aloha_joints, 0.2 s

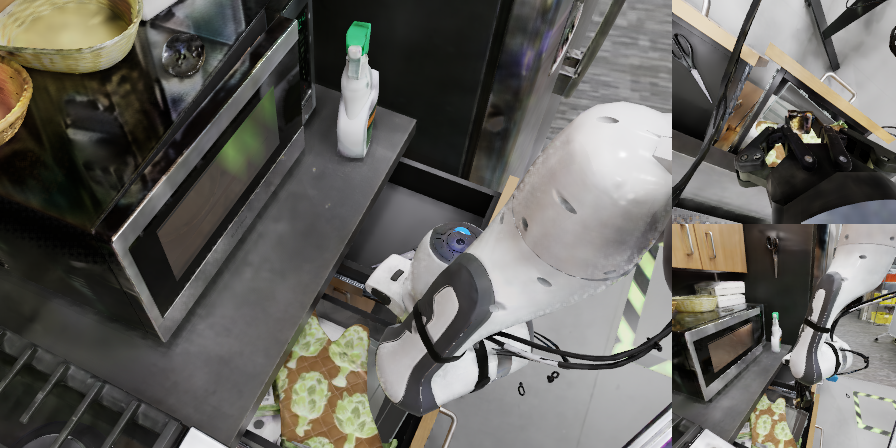R joints 17 19 5 -154 34 177 -71, 385 113 -6, 5 6 -100, -85 53 -1, 43. Camera 144 437 964, 44 -34 -83, -61 -79 0
[0.289, 0.332, 0.088, -2.688, 0.595, 3.094, -1.242, 0.49]

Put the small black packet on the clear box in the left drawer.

[0.166, 0.486, 0.198, -2.617, 0.617, 3.179, -1.315, 0.04]
